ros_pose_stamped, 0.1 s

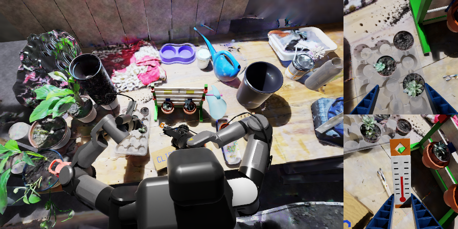R 347 -1 136, 58 31 -75, 76 -54 37, 25. L 421 211 148, 48 -16 -87, -32 -95 0, 68. Camera 19 30 1137, 39 -2 -92, -9 -100 -2
right_pose: {position: {x: 0.3467, y: -0.0008, z: 0.1356}, orientation: {x: 0.802, y: 0.482, z: 0.353, w: 0.016}}
right_gripper: {position: 0.0252}
left_pose: {position: {x: 0.4214, y: 0.2109, z: 0.1482}, orientation: {x: 0.953, y: -0.154, z: 0.256, w: 0.041}}
left_gripper: {position: 0.0680}

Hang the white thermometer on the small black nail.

right_pose: {position: {x: 0.3798, y: -0.0126, z: 0.1361}, orientation: {x: 0.812, y: 0.375, z: 0.447, w: 0.022}}
right_gripper: {position: 0.0000}
left_pose: {position: {x: 0.4212, y: 0.2108, z: 0.1482}, orientation: {x: 0.953, y: -0.154, z: 0.256, w: 0.041}}
left_gripper: {position: 0.0681}
